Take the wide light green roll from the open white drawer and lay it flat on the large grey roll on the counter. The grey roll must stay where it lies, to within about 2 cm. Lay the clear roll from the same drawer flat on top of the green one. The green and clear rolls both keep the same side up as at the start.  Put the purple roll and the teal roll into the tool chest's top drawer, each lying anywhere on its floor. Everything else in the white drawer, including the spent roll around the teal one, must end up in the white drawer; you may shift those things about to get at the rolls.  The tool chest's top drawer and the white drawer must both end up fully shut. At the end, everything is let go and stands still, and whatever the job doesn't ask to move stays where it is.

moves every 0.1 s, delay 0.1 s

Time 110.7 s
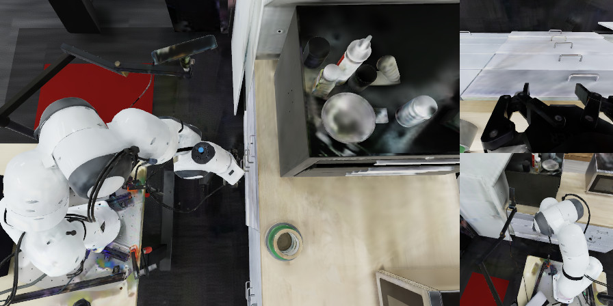C577 R509776292534594500499501600084e428627280

hold
hold
hold
hold
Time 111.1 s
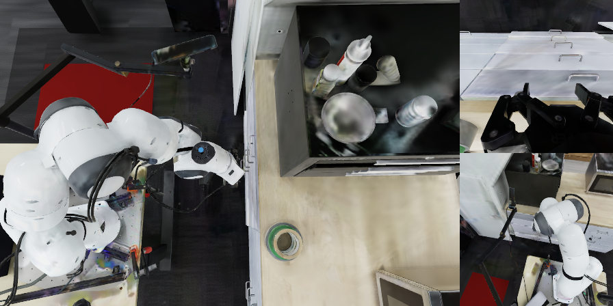C577 R509776292534594500499501600084e428627280

done
